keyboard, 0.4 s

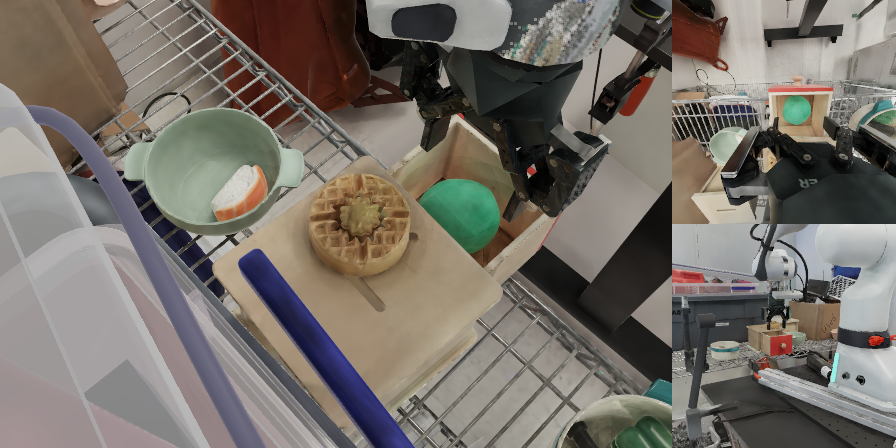R 97 445 264, -2 100 -2, 67 0 -74, 77. Camera 569, -1 89 45, 100 1 0

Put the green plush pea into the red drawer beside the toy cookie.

> r30 s1 z11
